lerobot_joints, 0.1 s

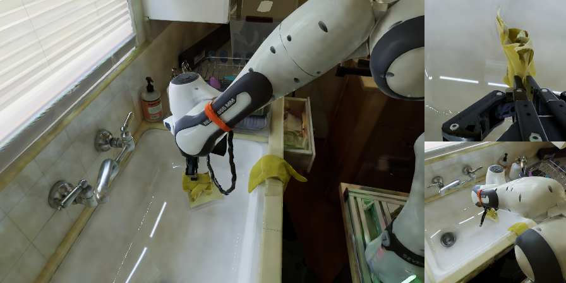R joints 9 24 -20 -117 12 139 -28, 581 -109 187, -3 0 -100, -17 99 0, 10. Camera 391 433 828, 18 -73 -66, -97 -24 0
{"j1.pos": 9.2, "j2.pos": 23.8, "j3.pos": -20.3, "j4.pos": -116.9, "j5.pos": 11.6, "j6.pos": 139.0, "j7.pos": -28.3, "grip.pos": 11}

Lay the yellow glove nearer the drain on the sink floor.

{"j1.pos": 9.8, "j2.pos": 29.7, "j3.pos": -19.3, "j4.pos": -111.9, "j5.pos": 15.2, "j6.pos": 140.3, "j7.pos": -20.7, "grip.pos": 1}
